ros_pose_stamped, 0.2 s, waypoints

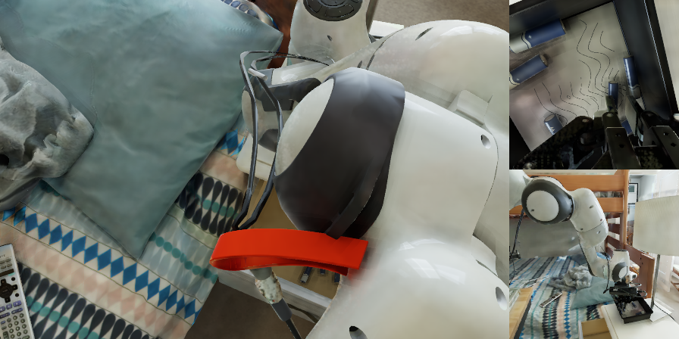R 649 115 184, 10 3 -99, -89 44 -7, 16. Camera 135 13 1123, 38 15 -91, 36 -93 0
pose: {position: {x: 0.6495, y: 0.1149, z: 0.1839}, orientation: {x: -0.528, y: 0.848, z: -0.012, w: 0.049}}
gripper: {position: 0.0163}

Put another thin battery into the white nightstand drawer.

pose: {position: {x: 0.6563, y: 0.1182, z: 0.1760}, orientation: {x: -0.532, y: 0.845, z: -0.018, w: 0.061}}
gripper: {position: 0.0160}
